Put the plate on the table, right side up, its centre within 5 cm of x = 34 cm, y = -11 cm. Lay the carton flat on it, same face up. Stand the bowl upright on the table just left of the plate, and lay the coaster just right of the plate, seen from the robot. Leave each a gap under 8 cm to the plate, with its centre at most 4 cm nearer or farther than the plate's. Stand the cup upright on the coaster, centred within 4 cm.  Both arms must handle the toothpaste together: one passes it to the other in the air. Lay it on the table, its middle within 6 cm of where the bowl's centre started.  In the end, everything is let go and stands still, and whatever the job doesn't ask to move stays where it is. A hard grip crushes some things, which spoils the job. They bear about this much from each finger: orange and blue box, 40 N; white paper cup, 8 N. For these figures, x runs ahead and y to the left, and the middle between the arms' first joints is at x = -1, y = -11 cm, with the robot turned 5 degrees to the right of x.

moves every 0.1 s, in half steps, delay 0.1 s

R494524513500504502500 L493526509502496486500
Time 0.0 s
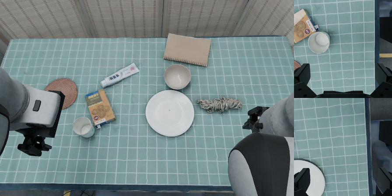C567 R563635277502600501491502400085e553552158 L437635287501600501492501400085e428552168

R488546528500510502500 L488552516503492469500
R485564537500512502500 L481572521502490461500
R485560537500512502500 L485568521503490465500
R487552534500512502500 L490560524503492467500
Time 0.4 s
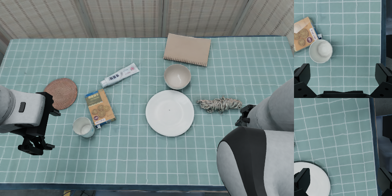C567 R561644282500600501484501401085e553549166 L434646290521598503499504400085e426551173

R487554534500510502500 L489562522505492465500
R487558536500510502500 L487562522504490463500
R487556534501512504500 L487562522505490465500
R487556534501512504500 L488560524503492465500
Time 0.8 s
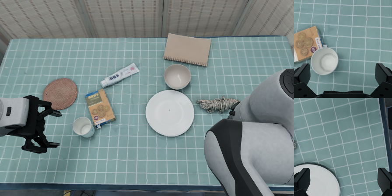C567 R558656289499600501476501403085e553546178 L431659294545589508508505400085e421547185

R487554536502512502500 L488562526503490465500
R487556536502512502500 L486560526505490465500
R485556535500512502500 L488560524505492465500
R487556534500510502500 L486560525504492463500
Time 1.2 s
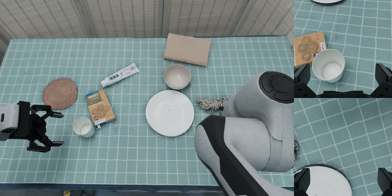C567 R555668295497600502467501406085e554544192 L428672298565575514517504401085e419546207

R488556538500510502500 L482560529505490465500
R487556536501512504500 L482562529505490465500
R487554534501512504500 L486560525505490465500
R491532522500506502500 L488534516503496479500
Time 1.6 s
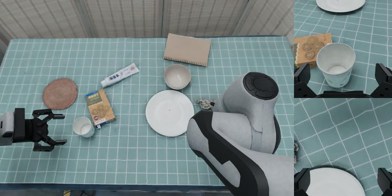C567 R553679302495600503459501409085e555545207 L425684302581555521525501403085e426552238

R491528520500506500500 L495510509
R491528522500508502500 L505486507
R492538524500506502500 L502494500
R496526515 L499504496
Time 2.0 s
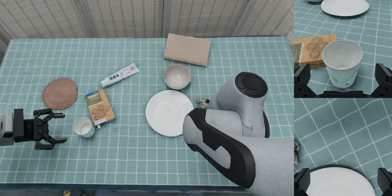C567 R551686306494600503455500411085e556547215 L424687304584550522526500403085e426557248

R498512510502504500500
R496512511
R494520511500504500500
R496520511
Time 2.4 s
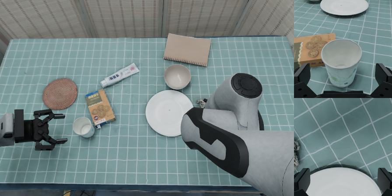C567 R550690308494600504453500412085e556549220 L424687304583550522526500403085e426557248

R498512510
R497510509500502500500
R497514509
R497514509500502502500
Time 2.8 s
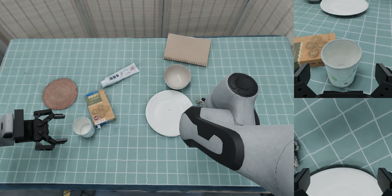C567 R549692310494600503451500413085e556550224 L424687304584550522526500403085e426557248

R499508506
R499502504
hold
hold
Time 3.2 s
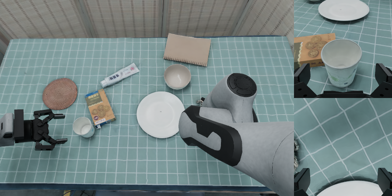C567 R549694311493600504451500413085e556551226 L424687304584550522526500403085e426557248

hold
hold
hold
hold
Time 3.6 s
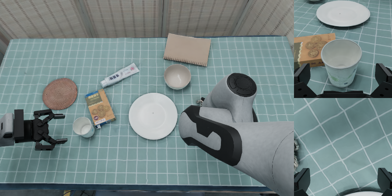C567 R549694311493600504451500413085e556551226 L424687304584550522526500403085e426558248

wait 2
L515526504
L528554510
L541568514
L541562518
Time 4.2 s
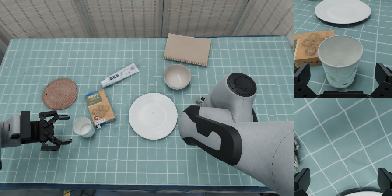C567 R549694311493600504451500413085e556551226 L428694305584550522526500403085e428561253

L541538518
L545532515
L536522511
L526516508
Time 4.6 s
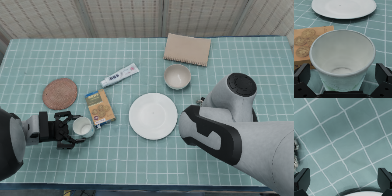C567 R549694311493600504451500413085e556551226 L437702308584550522526500403085e431566259

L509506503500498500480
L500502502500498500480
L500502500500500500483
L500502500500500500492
